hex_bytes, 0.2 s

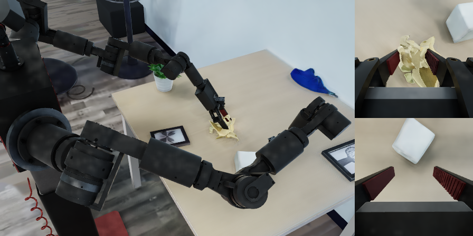R 327 880 730, -12 97 22, 87 0 49, 86. L 218 925 1015, 55 82 -14, -26 1 -97, 53. Camera 985, 0 66 75, 100 0 0

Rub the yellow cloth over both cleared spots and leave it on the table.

8008008008008008000008149AD8067FF8007F46AF
